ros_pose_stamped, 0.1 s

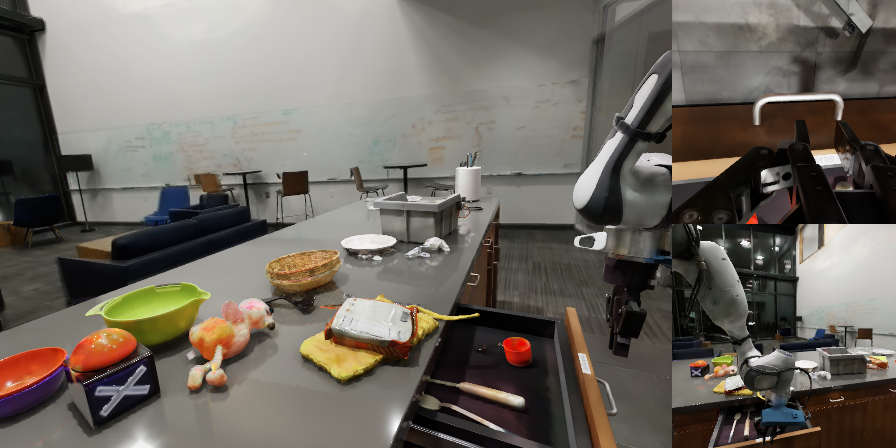R 300 -111 -4, -8 20 -98, -62 76 20, 22. Camera -17 562 377, 90 -37 -21, -39 -92 -6
pose: {position: {x: 0.2996, y: -0.1115, z: -0.0041}, orientation: {x: 0.333, y: -0.937, z: -0.106, w: 0.005}}
gripper: {position: 0.0224}

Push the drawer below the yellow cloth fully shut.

pose: {position: {x: 0.2653, y: -0.1218, z: -0.0166}, orientation: {x: 0.329, y: -0.935, z: -0.132, w: 0.005}}
gripper: {position: 0.0185}
